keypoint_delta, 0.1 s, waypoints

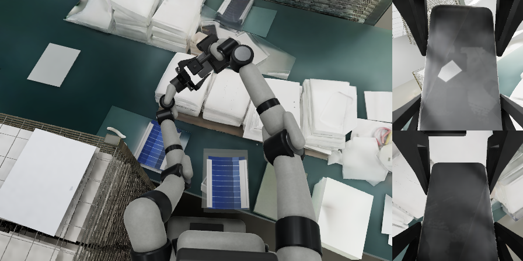R 50 840 636, -14 91 38, -60 -39 70, 76. L 19 894 639, 80 -22 55, 59 39 -70, 76. Camera 1212, 0 92 39, 100 0 0

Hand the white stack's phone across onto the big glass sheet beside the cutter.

R500500500505503495493494508 L499497501476486528525518471
